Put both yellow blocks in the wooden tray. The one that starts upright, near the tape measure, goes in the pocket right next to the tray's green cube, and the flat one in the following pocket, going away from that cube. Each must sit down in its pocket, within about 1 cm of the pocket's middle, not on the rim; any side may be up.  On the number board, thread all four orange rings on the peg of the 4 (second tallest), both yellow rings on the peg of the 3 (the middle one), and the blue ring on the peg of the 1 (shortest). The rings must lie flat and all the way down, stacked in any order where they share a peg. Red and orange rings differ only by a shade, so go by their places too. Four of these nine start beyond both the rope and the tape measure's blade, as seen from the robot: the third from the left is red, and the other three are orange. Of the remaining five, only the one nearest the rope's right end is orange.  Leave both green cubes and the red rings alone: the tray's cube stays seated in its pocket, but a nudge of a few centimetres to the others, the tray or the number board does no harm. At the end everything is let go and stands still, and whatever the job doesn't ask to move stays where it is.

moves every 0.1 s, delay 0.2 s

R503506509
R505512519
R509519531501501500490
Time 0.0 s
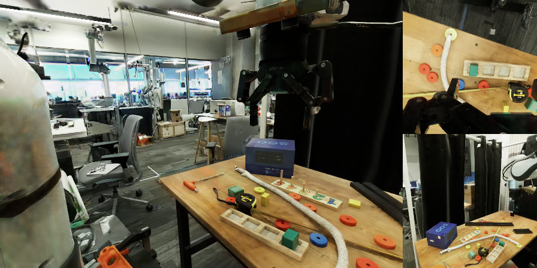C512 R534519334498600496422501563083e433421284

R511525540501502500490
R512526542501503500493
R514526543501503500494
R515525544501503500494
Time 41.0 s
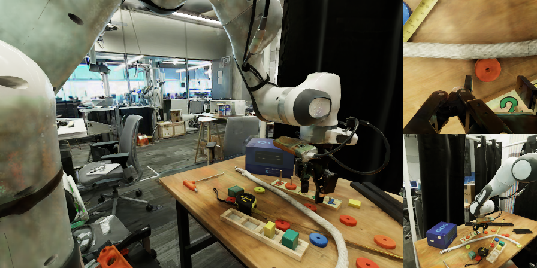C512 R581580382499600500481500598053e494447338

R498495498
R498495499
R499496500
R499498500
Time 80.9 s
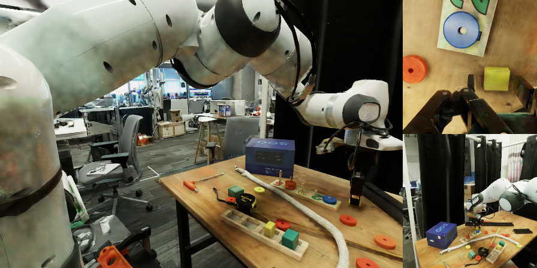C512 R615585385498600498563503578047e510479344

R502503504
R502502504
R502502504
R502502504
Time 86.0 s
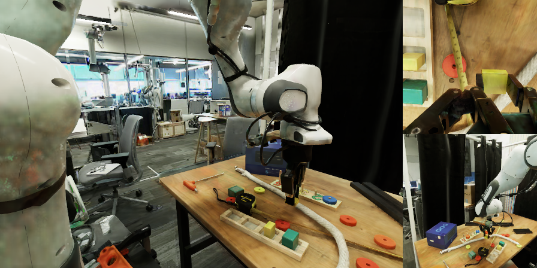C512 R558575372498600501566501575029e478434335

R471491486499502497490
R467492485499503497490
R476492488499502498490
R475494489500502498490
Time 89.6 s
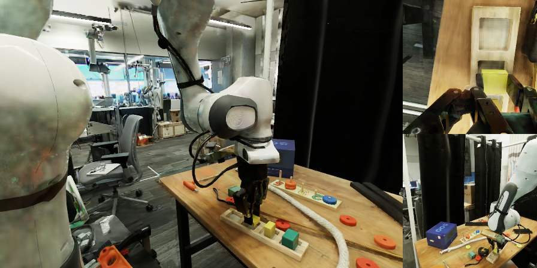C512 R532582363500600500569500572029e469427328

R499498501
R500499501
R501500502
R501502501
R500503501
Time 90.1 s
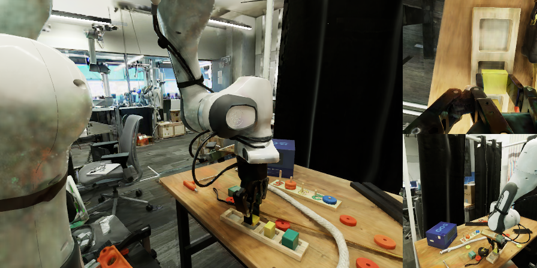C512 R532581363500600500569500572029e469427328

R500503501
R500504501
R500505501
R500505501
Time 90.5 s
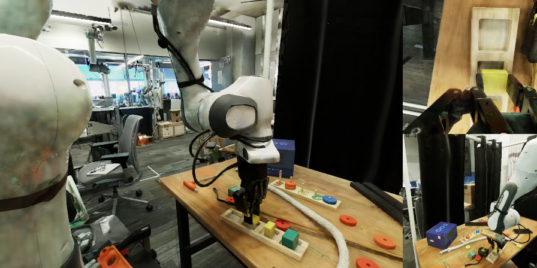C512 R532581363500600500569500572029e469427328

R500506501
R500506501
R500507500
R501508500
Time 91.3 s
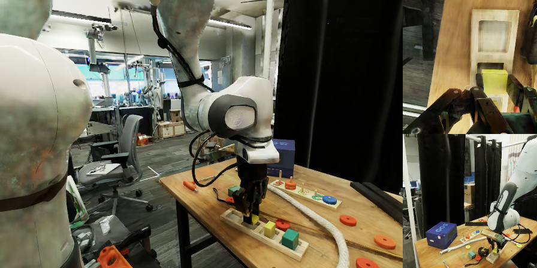C512 R531581363499600501569500572029e469427328

R501508499499500500514
R501508499499500500508
R502507499
R503505500
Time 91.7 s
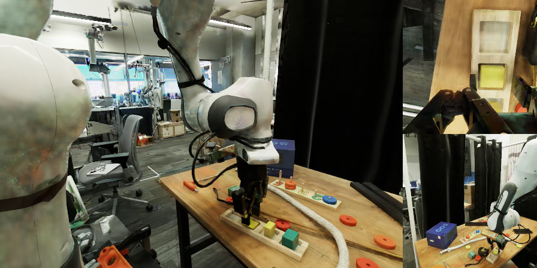C512 R531582363499600501569500572043e469427328

R503502501
R503501501
R502499501
hold
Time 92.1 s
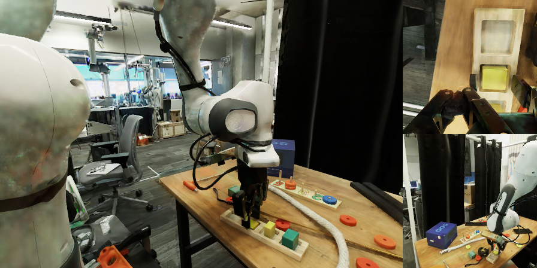C512 R531584363499600500569501572043e470428329

hold
hold
hold
hold
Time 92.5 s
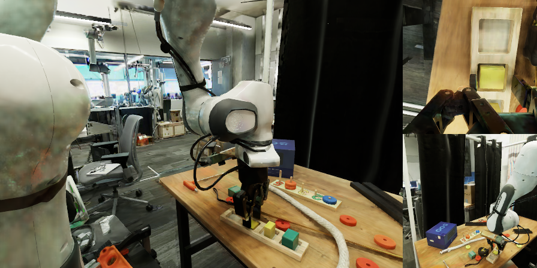C512 R532583363499600500569500572043e470428329

hold
R499489500
R499478500
R502472490500494500500
R502469480500489500500
R501475468500483501500
R500481458500478502500
R500488452499475502500
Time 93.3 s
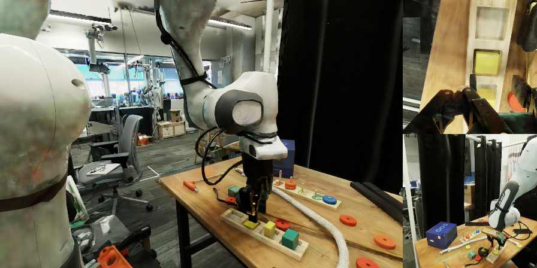C512 R536577360502600500562499578043e469426324

R501492450499473502500
R502494451499472502505
R503495453500472502505
R504495454500472501505
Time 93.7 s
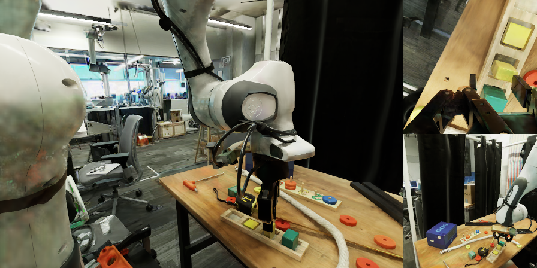C512 R539575346501600500540500591044e468424317

R504495454500472501500
R505496454500472501500
R505496456501472500500
R502497469501480500500
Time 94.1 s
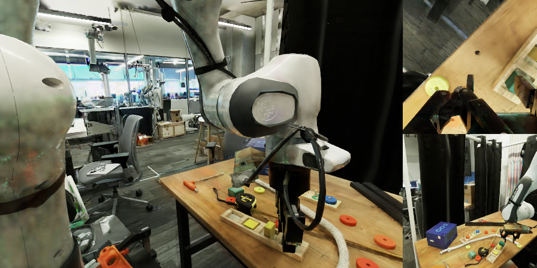C512 R543575332500600499514501599049e469423313

R501498473501482500500
R500499478501484500500
R500500479501485500500
R500501482501488500500
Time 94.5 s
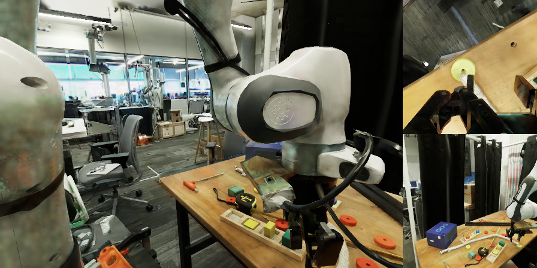C512 R545575322500600499493501600049e470423310

R500504485501489500500
R500506488501491500500
R500507489500492500500
R500509490500493500500
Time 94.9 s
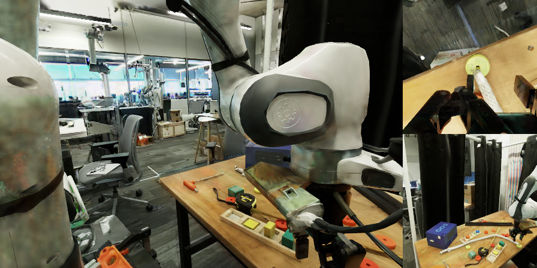C512 R546575317500600500481500598049e471423309

R500509492499493500500
R501509492499493500500
R501508493499494500500
R501506495500496499500
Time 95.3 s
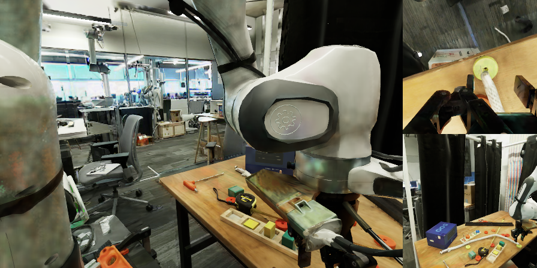C512 R546577315499600500474500597049e473424310

R502504497
R501503498
R501503499
R500502499
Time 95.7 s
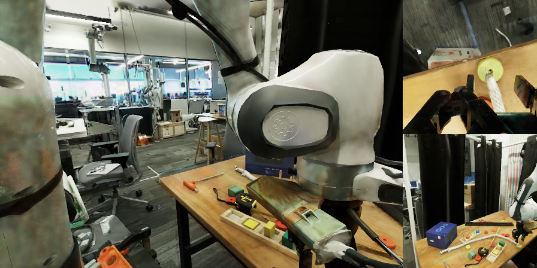C512 R546578314500600500471500596049e474424310

R500502499
R500502499
hold
hold
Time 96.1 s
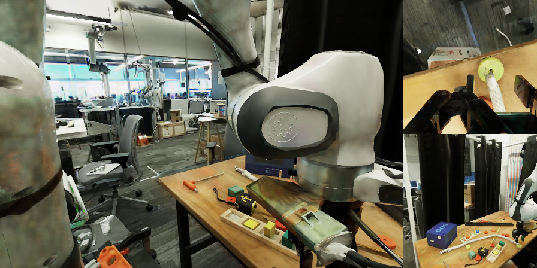C512 R546578314500600500471500596049e474424311

hold
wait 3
R500502501500503500500
R501504502500506500500
R501506502500506500500
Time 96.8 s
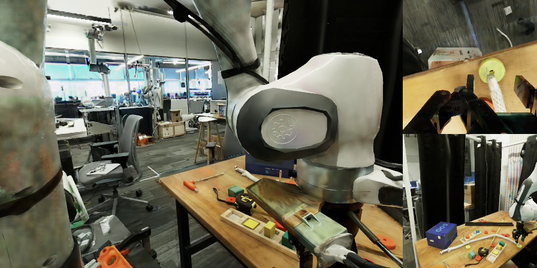C512 R546579313500600500471500596049e475425311

R501508501499504501500
R501509501499503501500
R502509500
R504509500
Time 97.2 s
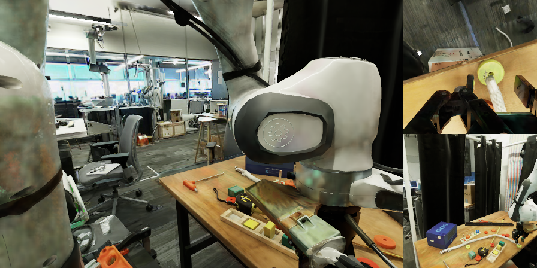C512 R546581314500600500475500597049e476425312

R504508500
R505508500
R505508500
R504508500
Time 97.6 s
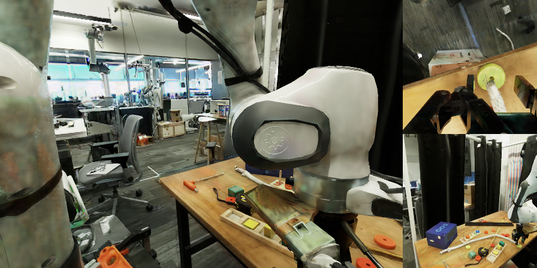C512 R545583314499600500476500597049e478426314

R504508500
R503509500
R502509500
R503506500
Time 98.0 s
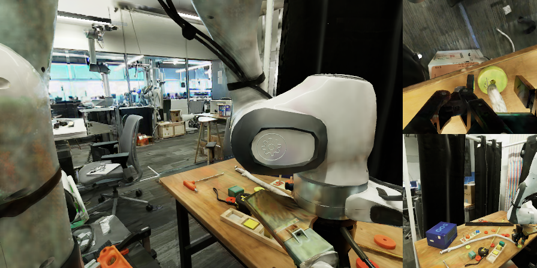C512 R545585314499600500476500597049e480428315

R504504500
R505501501
R505500501
R504500501
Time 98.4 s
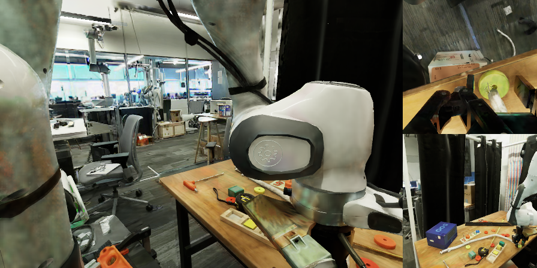C512 R545587313499600500476500597049e481428316

R504500501
R503500501
R502500501
hold
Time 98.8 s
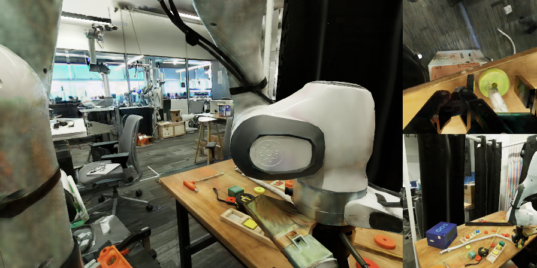C512 R546587314500600500476500597049e481429316

hold
hold
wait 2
R499500500500500500460
R499500500500500500460
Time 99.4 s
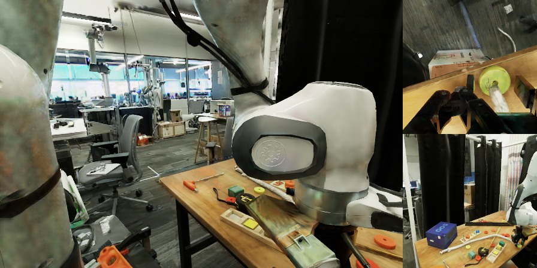C512 R546587314500600500476500597049e482429316

R499500500500500500460
R499500500500500500464
R499500500500500500465
R499500500500500500465
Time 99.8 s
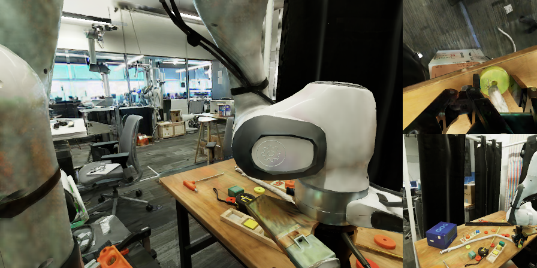C512 R546587314500600500476500597036e482429316

R499500500500500500465
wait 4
R494499497
R490498494
R484498493
R479497491
R478494496
R479491501
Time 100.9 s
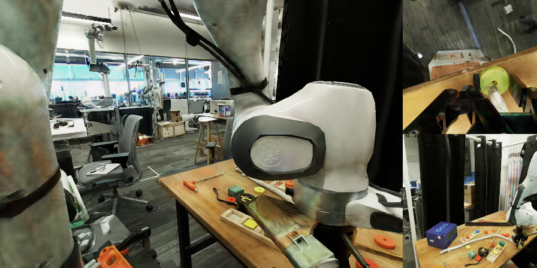C512 R545587313500600500476500597036e481428316

R485487507
R490482513
R495472513501501499490
R496463511501503499490
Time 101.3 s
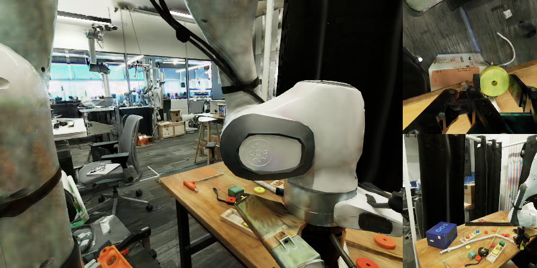C512 R541586313499600499475501597036e478426314

R500456517502506500490
R503453525502509500490
R508461536503511500490
R514470542502511499490
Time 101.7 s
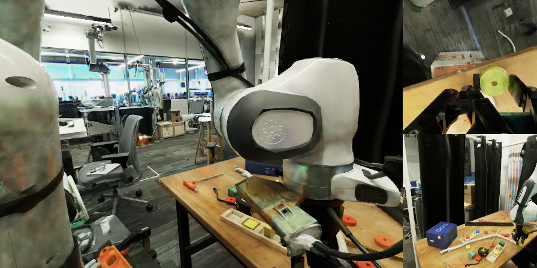C512 R542577317499600498478502598036e471423310

R518480544500511500490
R521489544499511500490
R523495544498511501490
R525500544498511501490
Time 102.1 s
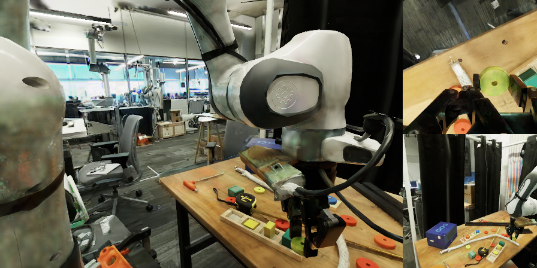C512 R546569330500600502488498599036e467422308

R520503531497509501490
R521504531497509501490
R522504533498510501490
R525503539498511501490
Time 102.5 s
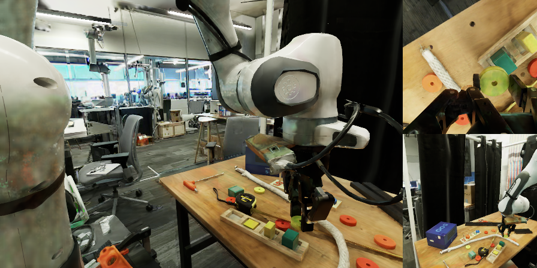C512 R552568341500600501495499600036e470424314

R520502531498508501490
R521503533498508501490
R522503535498509501490
R525502541498511501490
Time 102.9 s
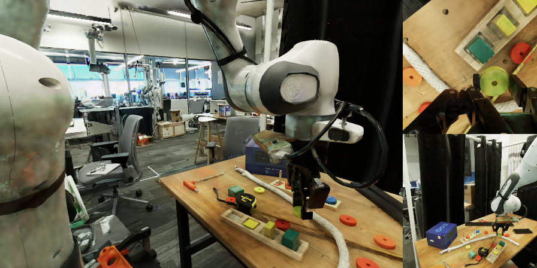C512 R557568351500600501502499600036e473426321

R520502532498509500490
R521502534498509500490
R522503535498510500490
R524502541498511501490
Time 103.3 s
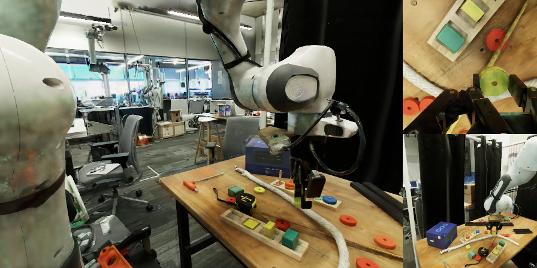C512 R562568361500600501510499600036e476430327

R520501532498509501490
R521502534498509500490
R523502536498510500490
R525502541498511500490
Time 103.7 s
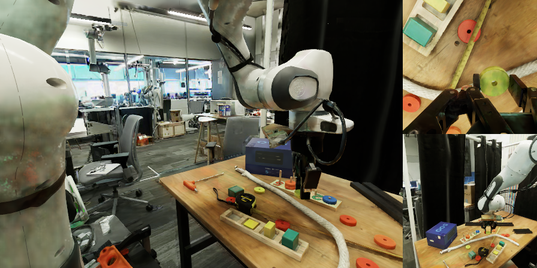C512 R567568371500600501517499598036e479434333

R520502532498508500490
R521502534498508500490
R523503536498510501490
R526502542498511501490
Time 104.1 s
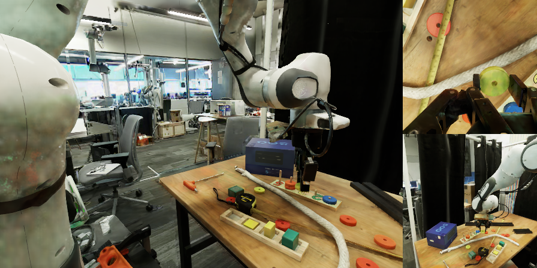C512 R572568380500600501524499597036e482438338

R521501533498509500490
R521504533498508500490
R520505531498508500490
R520505531498509500490
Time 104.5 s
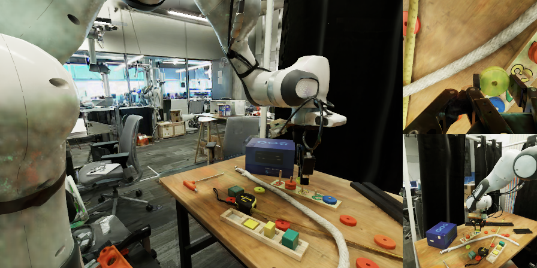C512 R577569390500600501531499595036e485444343

R519505529498508500490
R516504524498507500490
R513507518498506500490
R510509512499505500490
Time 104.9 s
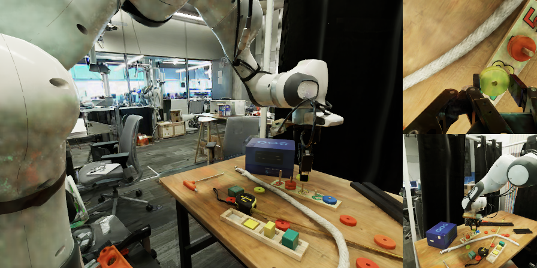C512 R581570398499600501537499593036e488449347

R508510509499504500490
R506509507499504500490
R506508507499504500490
R506508507499504500490
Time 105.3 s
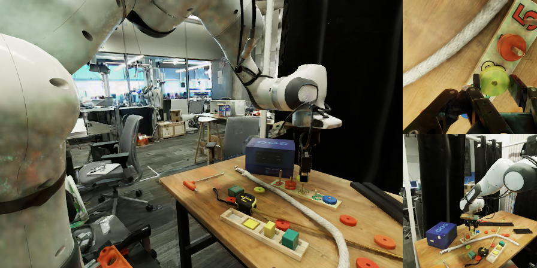C512 R583573401499600501538500592036e489453350

R507507506499504499490
R506505505499504499490
R506502504499503499490
R505500504
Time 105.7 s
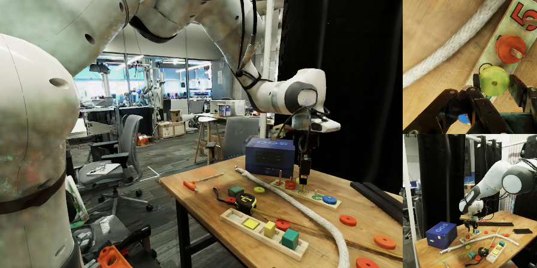C512 R583575402499600500540500592036e490455351

R505499504
R505499503
R504499503
R504499502
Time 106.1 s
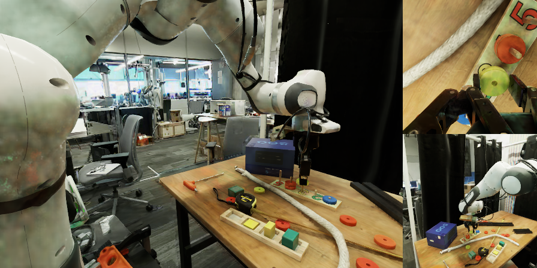C512 R584576402500600500540500592036e490456351

R502500501
hold
hold
R500500498
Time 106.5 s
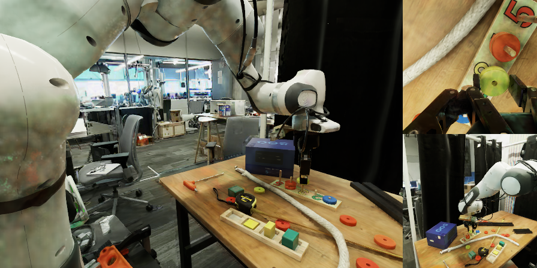C512 R585576403500600500542500591036e490456352

R500499498
R500499498
hold
hold
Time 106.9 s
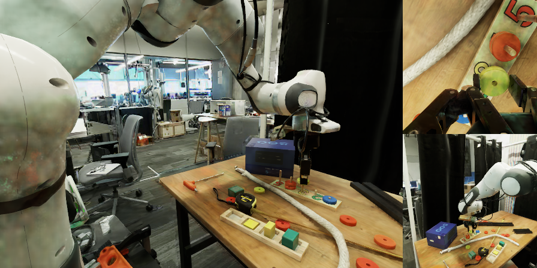C512 R585576403500600500542500591036e491457352

hold
hold
hold
R499500500
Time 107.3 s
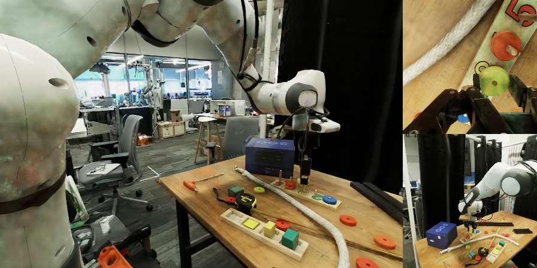C512 R584576403500600499542501591036e491457352

R499501500
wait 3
R499501500
R499502500
R499502500
R500502499
R500502499
R500502499
hold
hold
R500501500
hold
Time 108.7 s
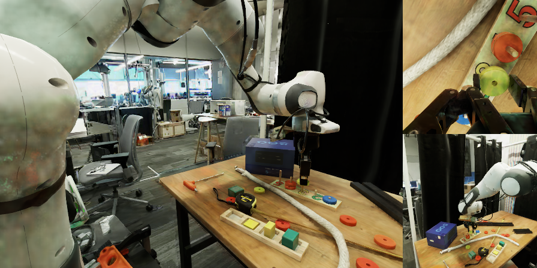C512 R584577403500600499542501591036e491457352

R500501500
R500502500
R500502501
R500502501
R501502501
R501503500
R501502500
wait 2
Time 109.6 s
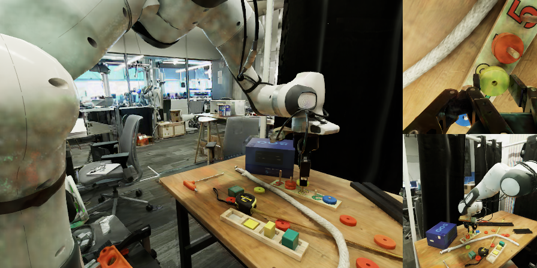C512 R584577403500600499542501591036e491457352

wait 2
R501505501
R502509502
R502511502
R502511502
R502511502
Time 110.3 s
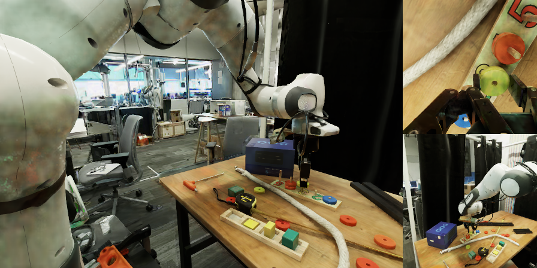C512 R584579403500600499542501591036e491458352

R502510502
R502509502
R501507502
R500506502
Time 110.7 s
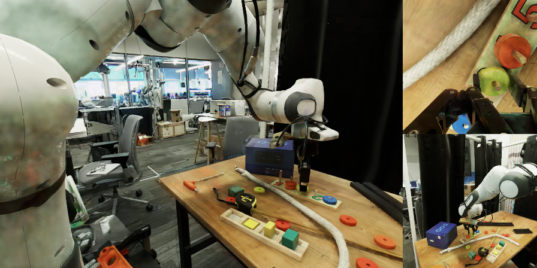C512 R584582402500600499542501591036e492459353

R500504502501500501517
R501502502501500501517
R501501503501501501517
R501500503501500501510
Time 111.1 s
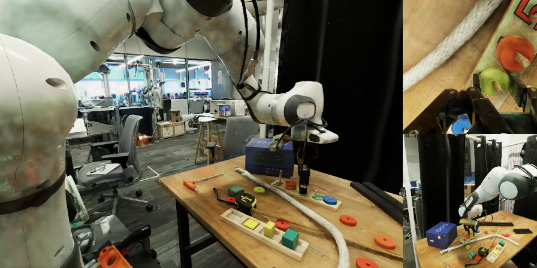C512 R584584402500600498542501591042e492460353

R501500503
R501500503
R501500503
R501500503
